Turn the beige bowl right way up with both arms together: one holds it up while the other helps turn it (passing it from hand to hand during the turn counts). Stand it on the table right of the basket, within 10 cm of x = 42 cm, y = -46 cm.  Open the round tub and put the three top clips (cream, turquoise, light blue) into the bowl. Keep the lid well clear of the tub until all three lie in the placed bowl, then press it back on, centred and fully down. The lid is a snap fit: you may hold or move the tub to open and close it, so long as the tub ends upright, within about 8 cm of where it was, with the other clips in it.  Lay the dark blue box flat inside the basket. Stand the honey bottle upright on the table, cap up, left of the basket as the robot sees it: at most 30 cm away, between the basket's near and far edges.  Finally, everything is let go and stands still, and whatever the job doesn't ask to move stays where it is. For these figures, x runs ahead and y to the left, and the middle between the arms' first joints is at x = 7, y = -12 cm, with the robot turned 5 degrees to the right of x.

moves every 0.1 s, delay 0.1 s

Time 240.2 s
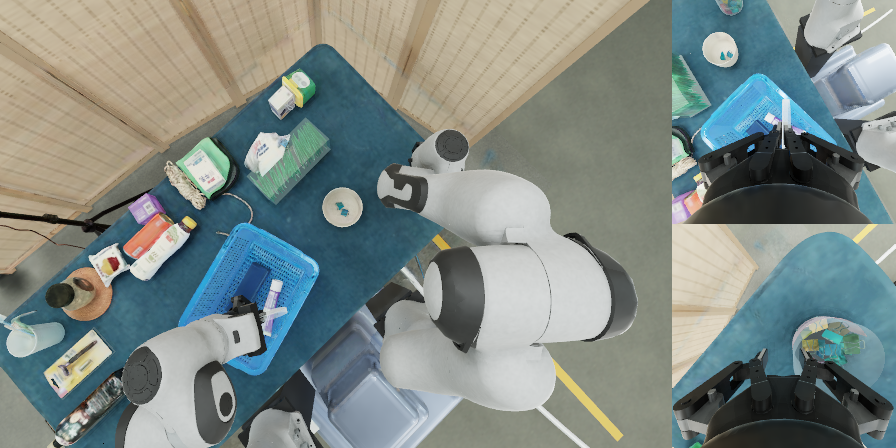C584 R559747316501600509491509401050e551597241 L455697218526596506524500403003e458590106

R516492491497532501500
R516492491497533501500
R515491490497533501500
R513492490498534501500
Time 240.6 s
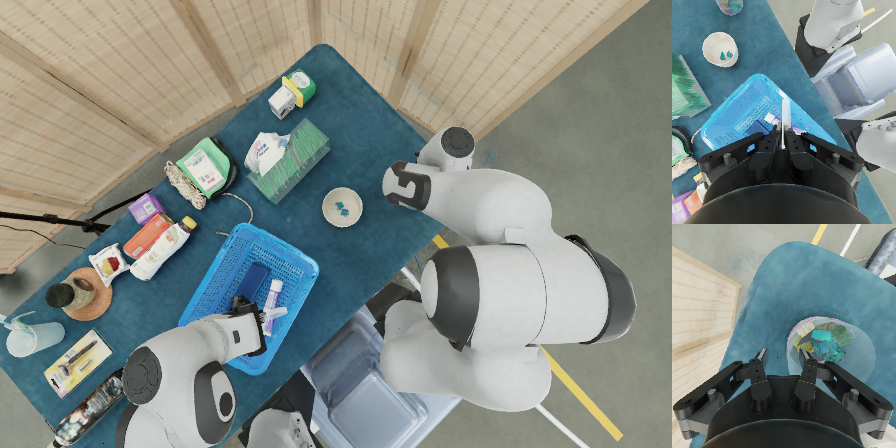C584 R564747314503600505458505410050e550597241 L455697218526596506524500403003e458590106

R512492489498534501500
R511492488499534502500
R511493487499533503500
R510493486499534503500
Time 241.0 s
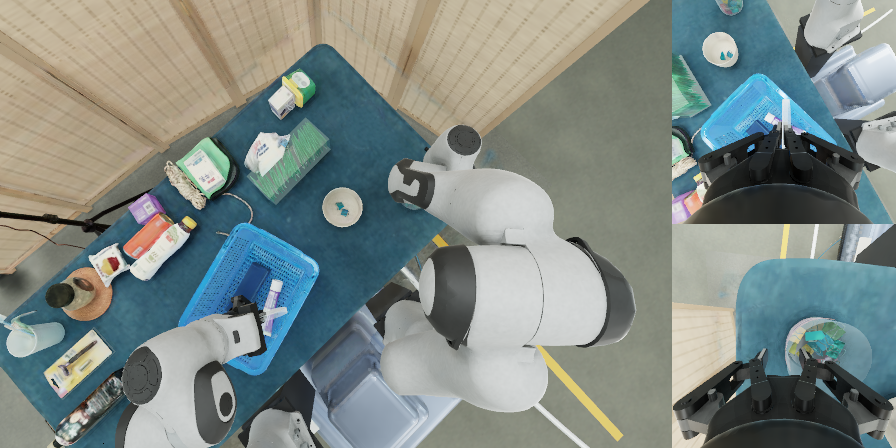C584 R568747312504600501429503430050e550597241 L455697218526596506524500403003e458590106

R509493485500535504500
R506493486500533504500
R503493486500530504500
R500495488501521504500
